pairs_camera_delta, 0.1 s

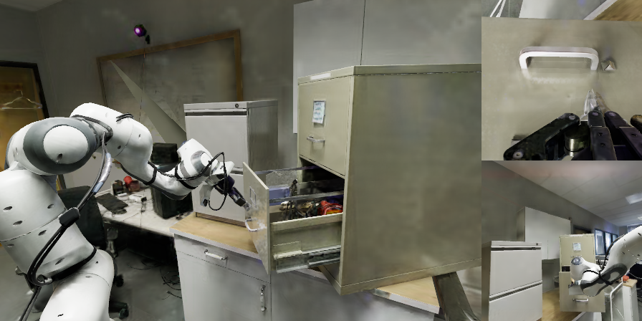R 26 182 968, 66 69 29, -19 -22 96, 1. Camera 695, -4 -97 -24

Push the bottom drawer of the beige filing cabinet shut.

position x=+11 y=-6 z=+6 rotation rx=+0.4 ry=+0.0 rz=-0.6 grip=-1
